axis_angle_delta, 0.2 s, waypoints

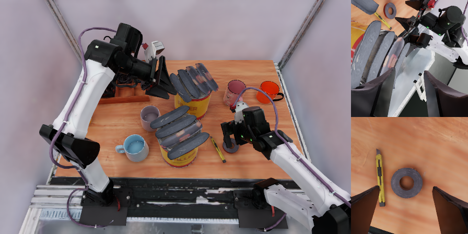R 237 -218 96, 59 22 -77, 37 -93 2, 81. L 273 45 343, 4 -82 -57, -23 -56 79, 46. Camera -118 12 854, 51 2 -86, 2 -100 -2

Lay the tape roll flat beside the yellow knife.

right position: -1.7 -0.7 1.9; rotation: -0.31 0.95 0.00 3.4; gripper: 8.1
left position: 0.0 0.0 0.0; gripper: 4.5
